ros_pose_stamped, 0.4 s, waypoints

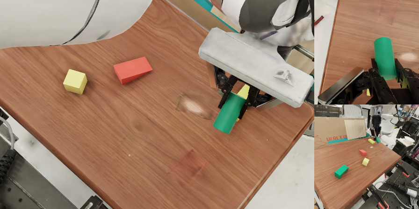R 618 -173 53, -36 -8 -93, -22 97 0, 30. Camera 349 -262 744, 26 24 -94, 69 -73 0
pose: {position: {x: 0.6183, y: -0.1734, z: 0.0532}, orientation: {x: 0.110, y: -0.976, z: 0.023, w: 0.185}}
gripper: {position: 0.0302}

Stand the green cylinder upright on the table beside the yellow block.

pose: {position: {x: 0.6104, y: -0.1704, z: 0.0616}, orientation: {x: 0.110, y: -0.975, z: 0.018, w: 0.190}}
gripper: {position: 0.0000}
